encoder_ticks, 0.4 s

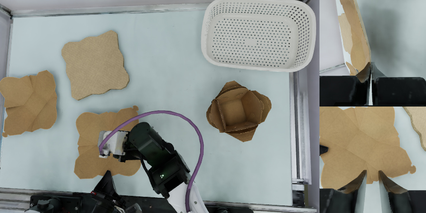R joints 37 86 60 -16 -36 -28, 257 2 169, 12 83 -55, 99 -14 1, 21. L joints -93 81 33 -17 -57 16, 137 74 93, 83 -28 -49, -53 -8 -85, 1. Camera 295 -193 872, 10 13 -99, 2 -99 -13
2472,3027,2734,1864,1639,1730,21,994,2968,2429,1854,1403,2234,1

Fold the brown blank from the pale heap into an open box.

2588,3214,2709,2078,1754,1805,20,1002,3087,2349,2062,1408,2249,0
